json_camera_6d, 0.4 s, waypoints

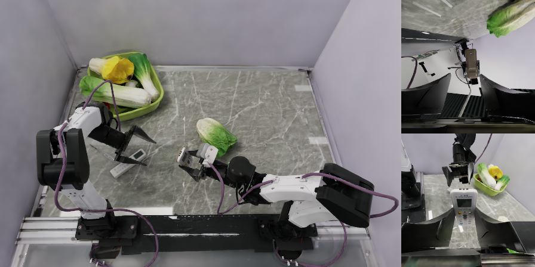R -49 83 851, -91 -37 18, 41 -86 30, 49. L -179 64 885, 82 44 38, 38 -90 21, 77. Camera 969, 3 -51 -86
{"right": {"position": [-0.049, 0.083, 0.851], "rotation": [-0.046, -0.346, -0.937, 0.406, -0.864, 0.299], "gripper": 0.049}, "left": {"position": [-0.179, 0.064, 0.885], "rotation": [-0.432, 0.031, 0.901, 0.381, -0.900, 0.214], "gripper": 0.077}}

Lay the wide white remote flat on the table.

{"right": {"position": [-0.070, 0.069, 0.813], "rotation": [0.070, -0.183, -0.981, 0.314, -0.929, 0.195], "gripper": 0.039}, "left": {"position": [-0.154, 0.054, 0.861], "rotation": [-0.239, 0.077, 0.968, 0.313, -0.938, 0.152], "gripper": 0.077}}
